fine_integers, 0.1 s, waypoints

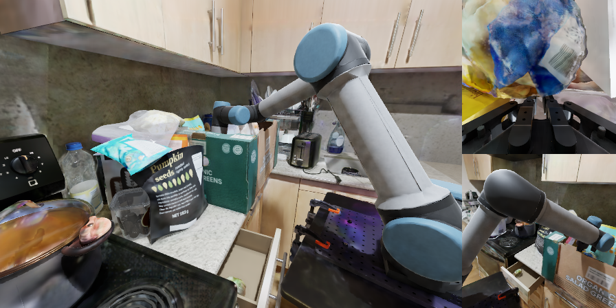R 709 -71 551, 0 20 -98, -96 -29 -6, 10. Camera 220 575 885, 50 -81 -31, -85 -53 1
70879,-7146,55102,-23910,17633,1829,999

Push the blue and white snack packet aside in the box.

71258,-8659,55107,-23553,18616,1537,997
